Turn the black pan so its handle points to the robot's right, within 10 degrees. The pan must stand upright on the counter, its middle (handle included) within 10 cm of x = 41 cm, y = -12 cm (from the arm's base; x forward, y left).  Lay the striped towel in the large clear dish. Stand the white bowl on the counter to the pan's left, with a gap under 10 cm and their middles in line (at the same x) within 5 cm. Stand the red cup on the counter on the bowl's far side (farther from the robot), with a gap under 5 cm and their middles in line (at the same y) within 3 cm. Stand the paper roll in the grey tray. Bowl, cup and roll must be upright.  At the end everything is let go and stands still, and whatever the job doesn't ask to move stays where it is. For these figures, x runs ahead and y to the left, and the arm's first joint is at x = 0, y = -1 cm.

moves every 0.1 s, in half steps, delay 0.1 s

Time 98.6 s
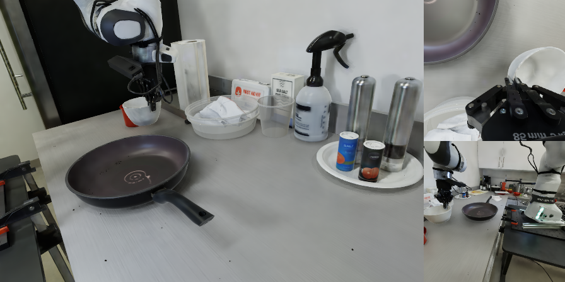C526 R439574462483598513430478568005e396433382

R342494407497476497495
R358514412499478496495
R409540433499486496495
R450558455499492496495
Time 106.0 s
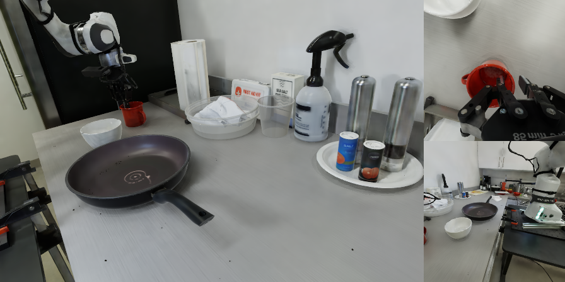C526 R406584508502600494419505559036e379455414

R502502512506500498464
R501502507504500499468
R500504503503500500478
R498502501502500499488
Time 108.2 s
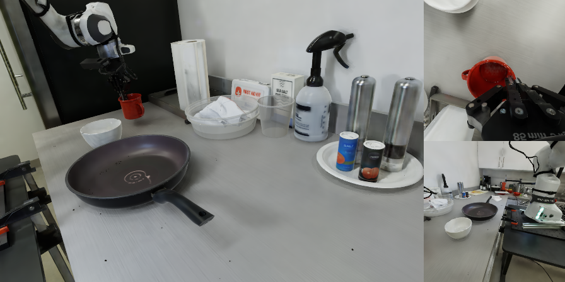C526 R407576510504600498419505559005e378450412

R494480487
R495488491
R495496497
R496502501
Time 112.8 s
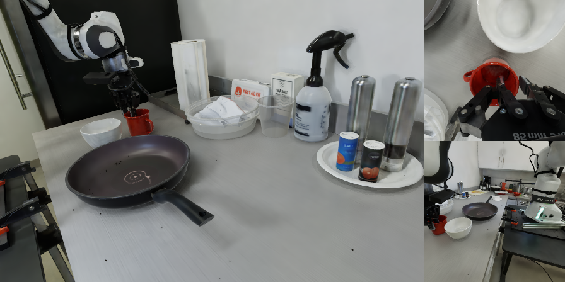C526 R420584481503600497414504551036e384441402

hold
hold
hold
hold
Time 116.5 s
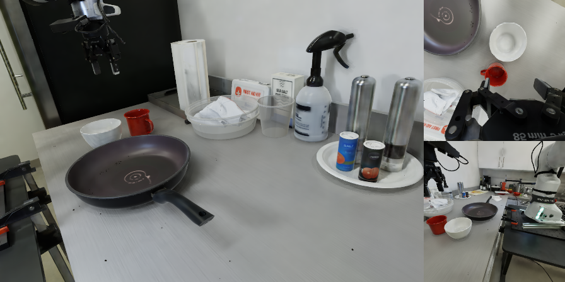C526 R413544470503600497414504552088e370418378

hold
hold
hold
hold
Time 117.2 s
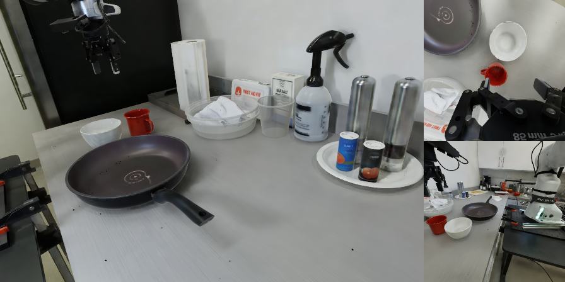C526 R413544470503600497414504552088e370418378

done
